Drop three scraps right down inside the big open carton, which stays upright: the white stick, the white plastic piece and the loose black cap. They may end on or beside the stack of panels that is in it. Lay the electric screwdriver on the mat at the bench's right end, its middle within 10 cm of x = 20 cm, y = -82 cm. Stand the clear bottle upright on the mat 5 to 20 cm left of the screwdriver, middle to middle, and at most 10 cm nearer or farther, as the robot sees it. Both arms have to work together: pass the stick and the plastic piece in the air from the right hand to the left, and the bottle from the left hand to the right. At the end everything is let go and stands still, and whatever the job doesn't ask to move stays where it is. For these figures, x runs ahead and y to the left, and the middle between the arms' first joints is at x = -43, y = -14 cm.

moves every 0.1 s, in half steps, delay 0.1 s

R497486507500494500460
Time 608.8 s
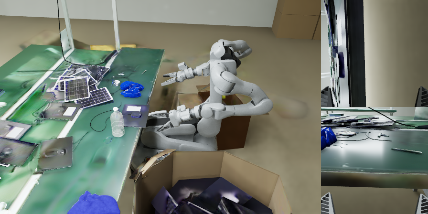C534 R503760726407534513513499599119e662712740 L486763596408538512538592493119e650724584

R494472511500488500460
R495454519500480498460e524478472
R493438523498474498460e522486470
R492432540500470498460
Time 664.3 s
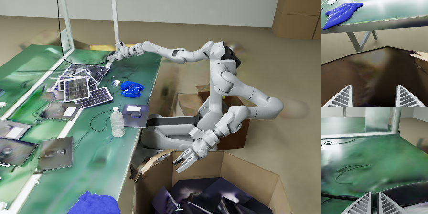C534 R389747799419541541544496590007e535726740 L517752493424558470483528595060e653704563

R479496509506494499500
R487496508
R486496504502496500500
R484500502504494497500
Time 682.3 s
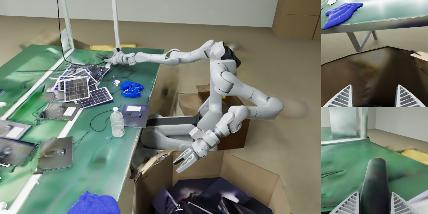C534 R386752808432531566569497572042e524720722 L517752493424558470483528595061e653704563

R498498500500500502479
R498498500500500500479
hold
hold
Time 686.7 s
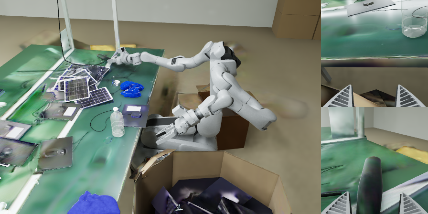C534 R396750801433532567570499571070e535735726 L494743535419557489499516599061e641711548

R495492495
R495492495
R495494497
R495494497
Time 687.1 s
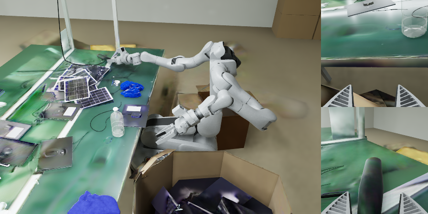C534 R396749801432531567570499572070e535734726 L494743535419557489499516599061e641711548

R498496498
hold
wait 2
R487504508502498502500
R474510518
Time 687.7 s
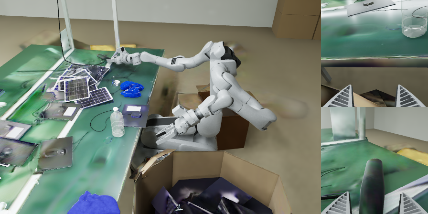C534 R395749801432531566569499572070e534734725 L494743535419557489499516599061e641711548

R471512524
R471506523500500502500
R476502518
R484502515
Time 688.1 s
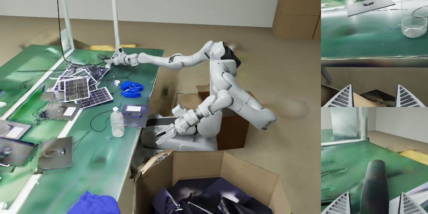C534 R390751805431529566569498573070e530729724 L494743535419557489499516599061e641711548

R486502512
R486502512
R491500507500500502483
R496496503500500502483
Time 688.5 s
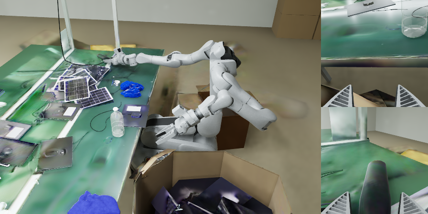C534 R387752807431529566569499573066e527724723 L494743535419557489499516599061e641711548

R500500500500500500474
R500504500500500500484
R500504500500500500474
R502504500500500498474
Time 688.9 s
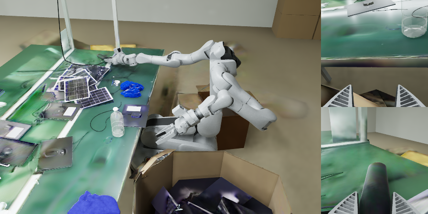C534 R387752807431528566569499573047e526724722 L494743535419557489499516599061e641711548

R502502500500500498474
hold
hold
hold
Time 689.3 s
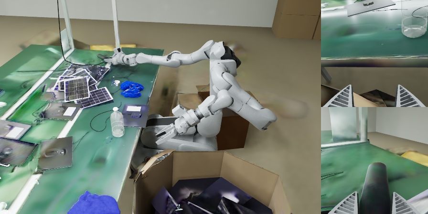C534 R387752807431529566569499573047e526724723 L494743535419557489499516599061e641711548

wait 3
R502496500
R504490497
R504484497
R504478499
R504478501
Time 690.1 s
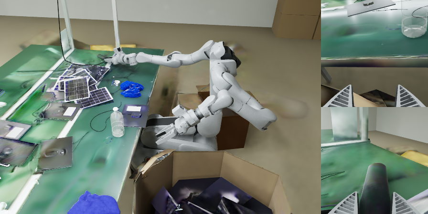C534 R387751806431529566568498573047e527725723 L494743535419557489499516599061e641711548

R504478501
R502484502
R501490504
R501494504
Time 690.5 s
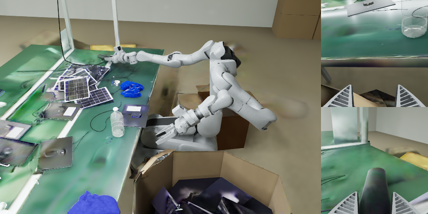C534 R388748806431529566568498573046e528725724 L494743535419557489499516599061e641711548

R501494504
R501494504
R501494504
R501496504
R500496502
R498498502
hold
R500500500500500500480
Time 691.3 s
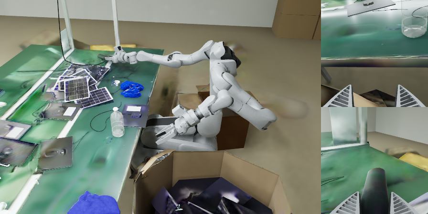C534 R388748806431529566569498573041e528725724 L494743535419557489499516599061e641711548

R498496498500500500480
R498498498500500500480
hold
hold
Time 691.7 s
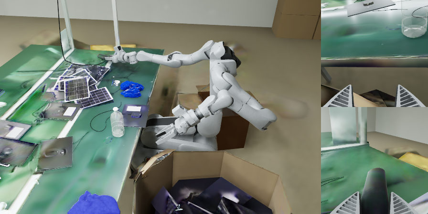C534 R388748806431529566569499572041e528725724 L494743535419557489499516599061e641711548

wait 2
R500508498
R500518498
R500520500
R500520498
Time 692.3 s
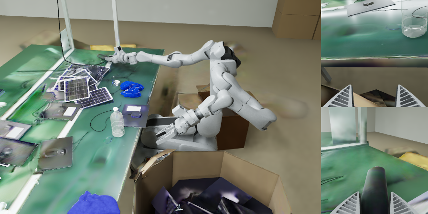C534 R388749806431529566569499572041e527725724 L494743535419557489499516599061e641711548

R500514498
R500512498
R502512498
R501510496
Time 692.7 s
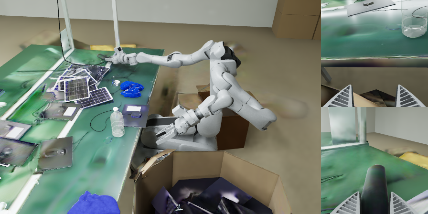C534 R388750807431528567569499572040e527725723 L494743535419557489499516599061e641711548

R501510496
R502510498
R502510498
R502510498
R502510498
R502508498
R502508498
R502510498
R502510498
R502508498
R502508498
R502510498
R502508498500500498514
R502504498500500498511
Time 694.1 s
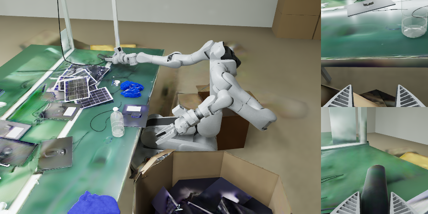C534 R388750806431528567569499572040e528725723 L494743535419557489499516599061e641711548

R502506498500500498529
R500498502500500502521
R498500502502500500512
R496500503506498497500
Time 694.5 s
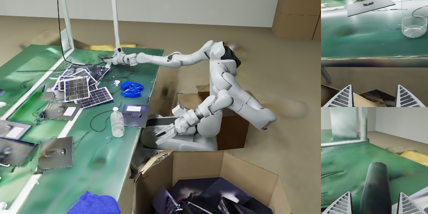C534 R388752806431529566569497573067e528726723 L494743535419557489499516599061e641711548

R492498503509496495500
R493498505511496492500
R495496507509496493500
R497498507507498495500
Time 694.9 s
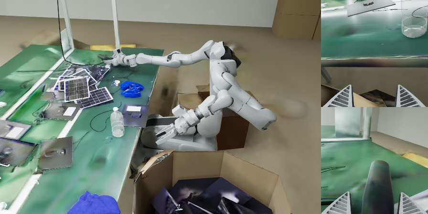C534 R387753806431529566567490574068e527725723 L494743535419557489499516599061e641711548

R499498504
hold
hold
hold
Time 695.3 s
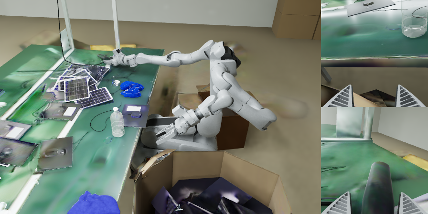C534 R387753806431528566566487574068e527724723 L494743535419557489499516599061e641711548

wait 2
R503496504495502505495
R503494504490504512495
R503494506488506514494
R503494506490506512494
R503494504495504507495
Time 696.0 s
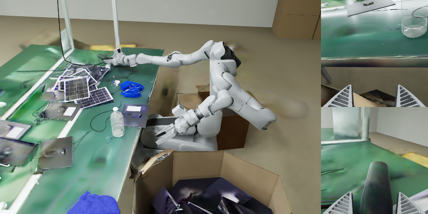C534 R387753807431528566568495573061e527725723 L494743535419557489499516599061e641711548

R501496504499502504494
R500496502498500502494
R500496502498500502494
R501496504498500502494
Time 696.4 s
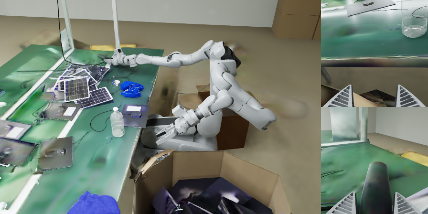C534 R387752807431528566569498573052e527725723 L494743535419557489499516599061e641711548

R501496504500500502494
R500498502500500500494
R500498500500500500495
R500498500500500500495
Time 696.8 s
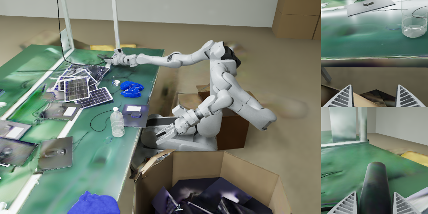C534 R387752807431528566569498573049e527725723 L494743535419557489499516599061e641711548

R500498500500500500507
hold
hold
hold
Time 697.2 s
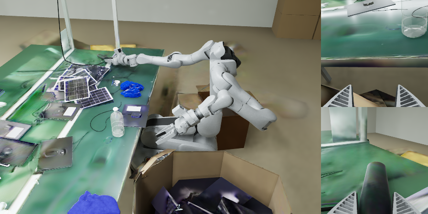C534 R387752807430528566569498573049e528726723 L494743535419557489499516599061e641711548

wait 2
R506494499
R512490496
R522494497
R528502496500500500494
R524506498500500498495
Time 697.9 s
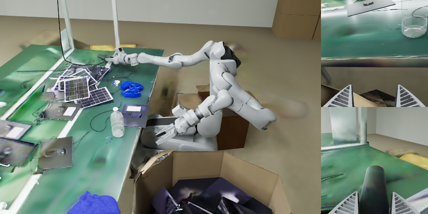C534 R390749806430527566568499573045e530729725 L494743535419557489499516599061e641711548

R526510500500502498494
R530508500500502498494
R532510497502500498495
R534510499502500498494
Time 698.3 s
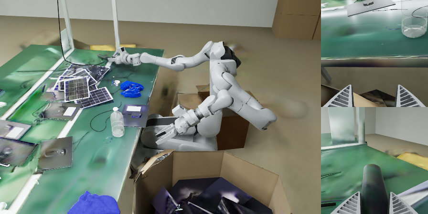C534 R394749805430527566569499573039e535734727 L494743535419557489499516599061e641711548

R535512501500502498495
R535512503500502498495
R525512502500500498507
R525512504
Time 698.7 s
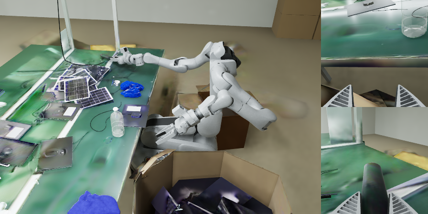C534 R400749805430527566569499573038e541740729 L494743535419557489499516599061e641711548

R529510504
R535510505e522522497
R535510505e521522493
R522512497
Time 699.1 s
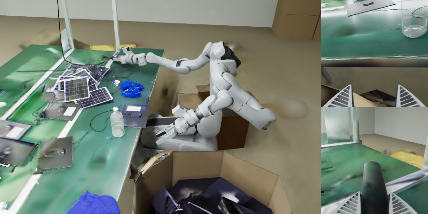C534 R405749806430527567569500572038e544743730 L494743535419557489499516599061e641711548

R519510495502500498500
R526508500
R531508504
R531508505
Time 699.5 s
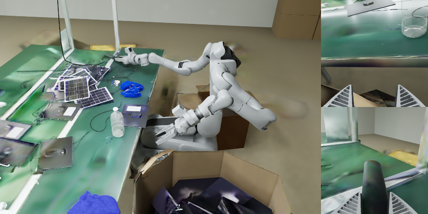C534 R409749805430527566569499573037e548746730 L494743535419557489499516599061e641711548

R525510504500502498500
R523510505e508512487
R523510505e508512485
R520512497
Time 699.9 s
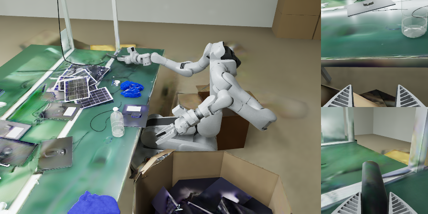C534 R415749807431527567570499572036e551748730 L494743535419557489499516599061e641711548

R518512495500500498507
R518512499
R518512501
R516512502
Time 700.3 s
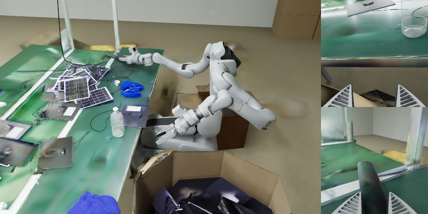C534 R417749806431526567569500572035e553750729 L494743535419557489499516599061e641711548

R517512504e502508486
R512512502e497506482
R510514499499502496507
R510514497
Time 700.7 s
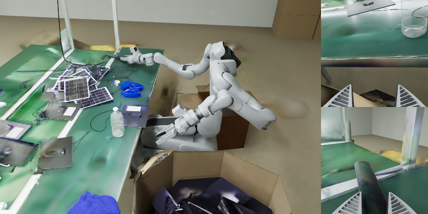C534 R419749807431526567570500572034e554751727 L494743535419557489499516599061e641711548

R512512498
R512512500
R514512502
R514512502
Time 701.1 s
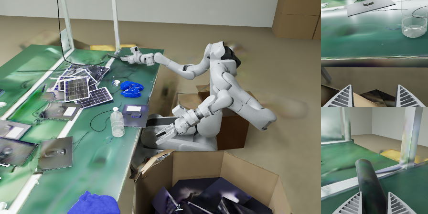C534 R421749806431527568570499571033e555752727 L494743535419557489499516599061e641711548

R514512502e504508487
R515512504e504508485
R514514500500502498507
R510514501
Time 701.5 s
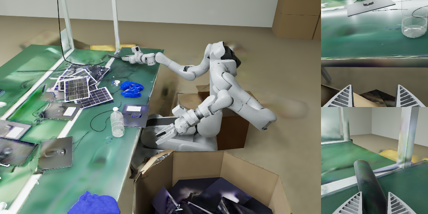C534 R423749807431527568570500571033e556753726 L494743535419557489499516599061e641711548

R506512501
R507512503
R507512503
R505512503
R505512503
R504512501
R504512501
R505512503
R505512503
R505512503
R504510501
R504510501
R505510503
R504508501499500496517
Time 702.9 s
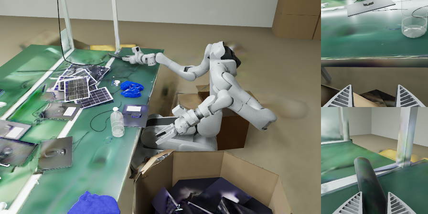C534 R423749807431527568570500571033e556753725 L494743535419557489499516599061e641711548

R504506501499500496517
R502504502500500498535
R498498500500500502527
R498498500500500502515
